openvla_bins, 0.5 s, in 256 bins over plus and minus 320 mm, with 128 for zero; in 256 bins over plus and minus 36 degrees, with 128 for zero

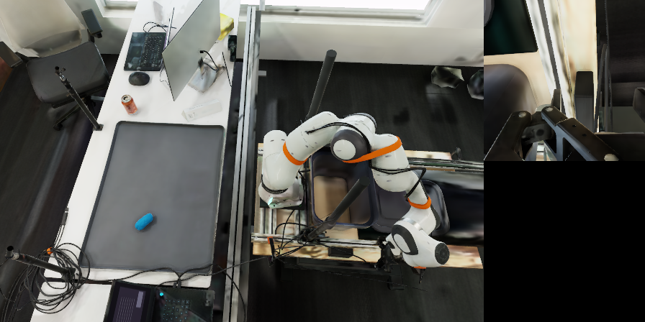R 558 398 1318, -25 29 92, -20 92 -34, 74. Camera 1481, 0 -46 -89

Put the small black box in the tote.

111 126 130 129 119 126 214
